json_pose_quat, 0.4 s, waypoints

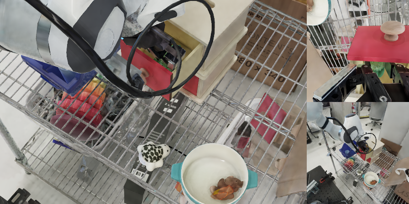R 685 63 181, 31 -20 -93, 13 98 -16, 31. Camera 275 -207 910, 39 28 -88, 59 -81 0
{"arm": {"position": [0.685, 0.063, 0.181], "rotation": [0.162, 0.053, 0.981, -0.092], "gripper": 0.031}}

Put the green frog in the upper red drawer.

{"arm": {"position": [0.686, 0.065, 0.181], "rotation": [0.170, 0.048, 0.982, -0.074], "gripper": 0.045}}
